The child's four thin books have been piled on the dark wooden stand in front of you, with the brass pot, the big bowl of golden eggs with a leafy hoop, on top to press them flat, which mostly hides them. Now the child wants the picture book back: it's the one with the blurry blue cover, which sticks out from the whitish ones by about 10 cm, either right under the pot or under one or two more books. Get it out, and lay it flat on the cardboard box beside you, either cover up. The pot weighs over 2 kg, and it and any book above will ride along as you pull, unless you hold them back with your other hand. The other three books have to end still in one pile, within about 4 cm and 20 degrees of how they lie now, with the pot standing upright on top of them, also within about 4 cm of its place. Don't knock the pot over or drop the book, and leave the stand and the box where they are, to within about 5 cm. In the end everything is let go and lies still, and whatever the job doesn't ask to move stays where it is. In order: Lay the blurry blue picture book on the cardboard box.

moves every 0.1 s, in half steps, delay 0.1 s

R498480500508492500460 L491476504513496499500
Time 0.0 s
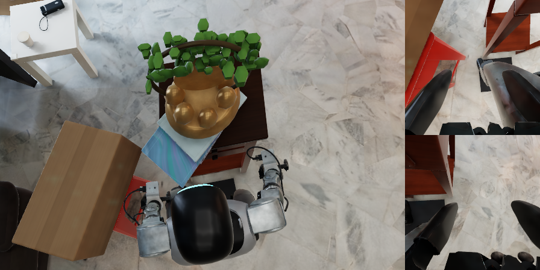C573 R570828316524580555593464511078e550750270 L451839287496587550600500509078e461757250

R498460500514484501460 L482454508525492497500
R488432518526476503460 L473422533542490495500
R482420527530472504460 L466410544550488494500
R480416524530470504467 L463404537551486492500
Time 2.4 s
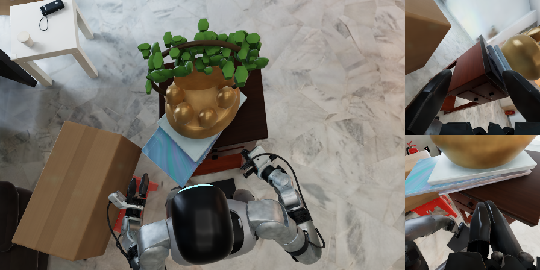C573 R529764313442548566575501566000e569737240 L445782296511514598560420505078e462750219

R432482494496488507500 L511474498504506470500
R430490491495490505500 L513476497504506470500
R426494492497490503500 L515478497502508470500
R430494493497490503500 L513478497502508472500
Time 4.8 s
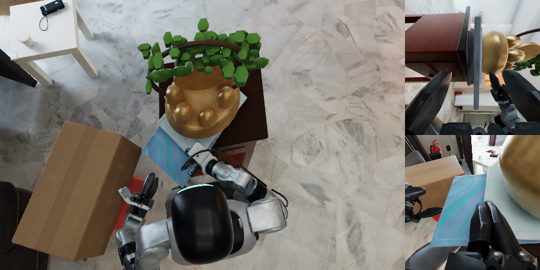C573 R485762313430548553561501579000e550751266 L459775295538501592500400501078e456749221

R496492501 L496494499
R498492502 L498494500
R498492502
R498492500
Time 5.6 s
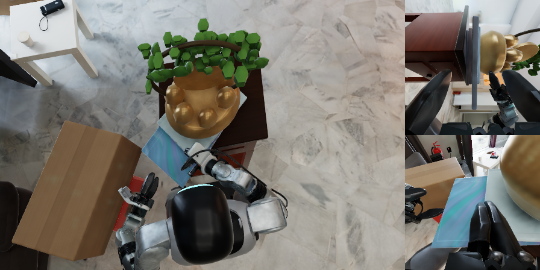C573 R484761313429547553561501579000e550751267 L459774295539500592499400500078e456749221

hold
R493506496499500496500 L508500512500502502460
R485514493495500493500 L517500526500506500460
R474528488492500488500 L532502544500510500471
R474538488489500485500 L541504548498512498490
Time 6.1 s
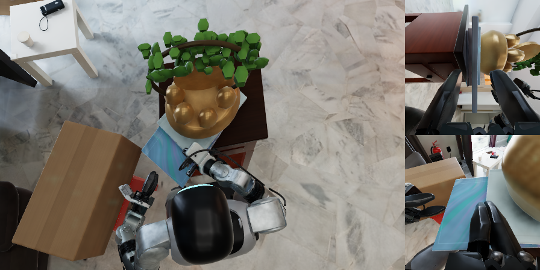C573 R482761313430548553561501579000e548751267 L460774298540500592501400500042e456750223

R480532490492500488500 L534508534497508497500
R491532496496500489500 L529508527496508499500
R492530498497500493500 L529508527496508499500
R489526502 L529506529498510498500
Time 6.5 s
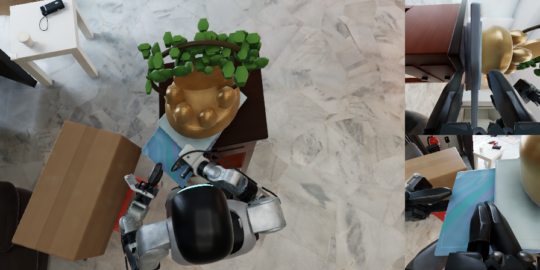C573 R479767311433555550561502579000e544752268 L465774305545500590501400500037e456753228

R489520502498500498500 L526508524498508498500
R492514500 L519508514498506500500
R496510501 L518508512
R497508503 L516506512498504500500
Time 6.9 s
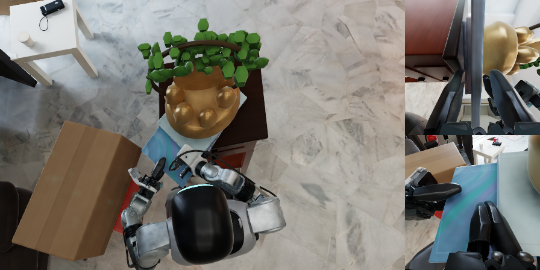C573 R478770312434556550561502579000e544752268 L468774308548500588500400500037e456754232

R497508505 L516504512
R499508506 L516504512
R501508506 L516502512498504500500
R501508506 L514502511
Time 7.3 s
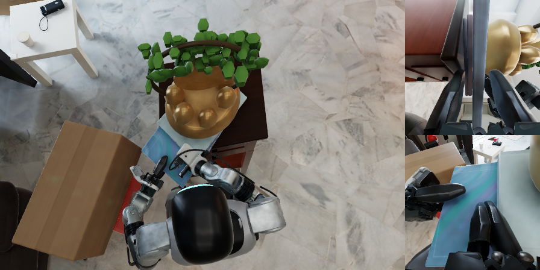C573 R478771312434556550561502579000e544752269 L469775310549501587500400501037e456755233

R500506508 L514502511500506498500
R501504506 L513502507
R501504504 L512502503
R502502502 L508504500
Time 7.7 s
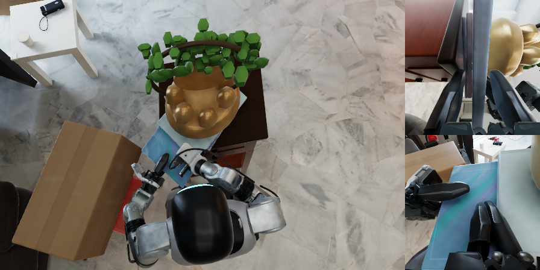C573 R477771313434556549561502579000e544752269 L470775312550500587500400501037e456755235

L508502502
L506502501
L506502501
L506502501
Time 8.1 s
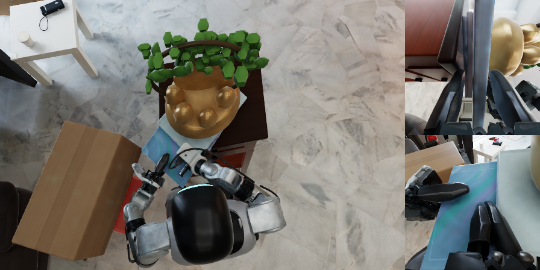C573 R477771313434556550561502579000e544752269 L471775312550500586500400501037e456755235

L504500501
hold
hold
hold
L500500500500500500464
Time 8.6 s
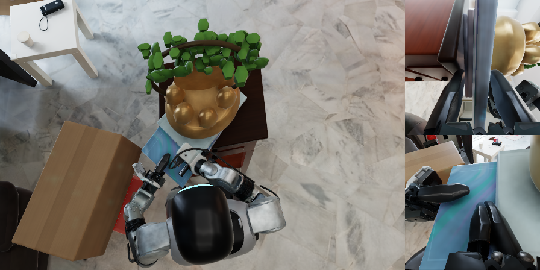C573 R478771313434556550561502579000e544752269 L471775312551500586500400501037e456755235

L500500500500500500464
L500500500500500500478
L500502500498500502489
L500500500500498502489
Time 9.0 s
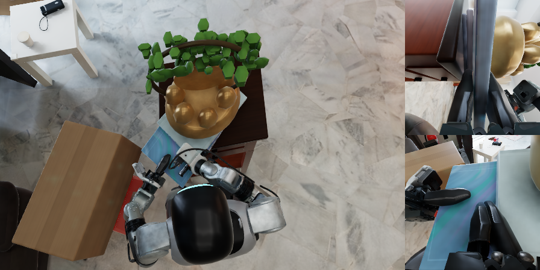C573 R478771313434556550561502579000e544752269 L471775312551500586499400500012e456755235

L500500500500500502489
R502494502 L500488500495500503490
R503486505 L502476500491500506490
R503474505 L502464500488500510490
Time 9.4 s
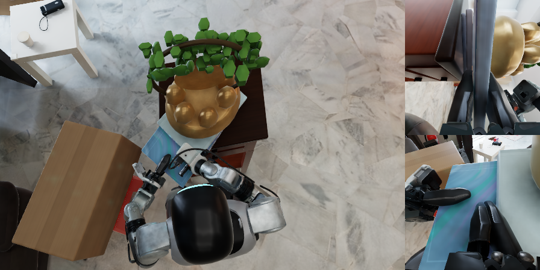C573 R478771313434556550561501579000e543752269 L471774312551502586501400502012e456755234

R502466502 L502460500485500511490
R500468502 L497462493488500510490
R502470502 L492466488488500510490
R503484503 L482478472493500505490
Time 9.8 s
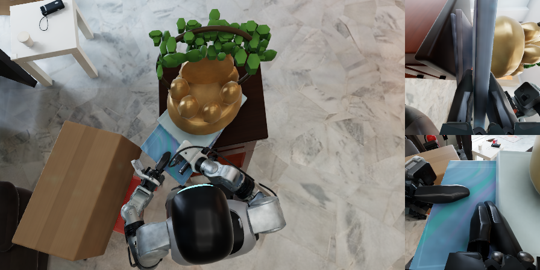C573 R478767314434556551561500579000e542752271 L472768312550512586507401510012e457754232

R505496505 L470486459e502492474
R501506504 L457498444502500500490e499488467
R499510504 L449502434504500501490
R500510502 L459502450
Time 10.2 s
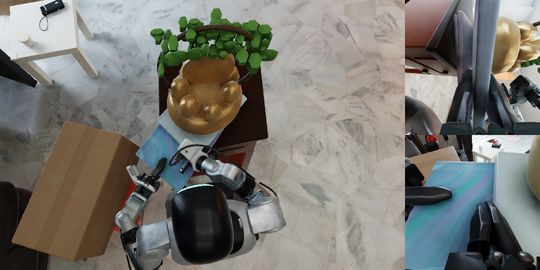C573 R478766315434556550561501579000e542751271 L468767305551514585508401512013e457753228

R502514500 L462502449504496499490
R504516501 L460506438504494499490
R504514499 L462504441504494499490
R504514499 L460502438504494499490
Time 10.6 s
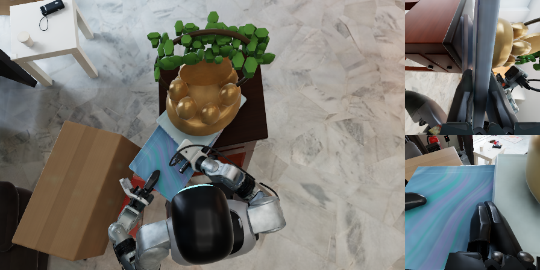C573 R478767315433555549560502580000e543751271 L463768296550512586506401510012e456750221

R504514501 L457504432504492499490e504476462
R506514501 L460502436504492501490e503476466
R506514501 L461500434502490500490
R508516502 L459500426502488500490
